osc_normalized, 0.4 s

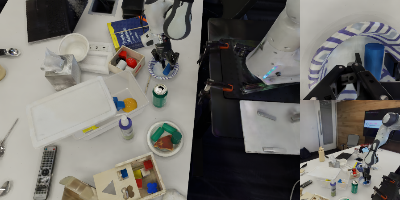R 370 -83 25, -25 20 -95, -87 38 31, 43. Camera 410 547 894, 3 -45 -89, -100 -8 0

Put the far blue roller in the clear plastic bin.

[-0.001, 0.001, -0.001, 0.000, 0.000, 0.000, 0.10]
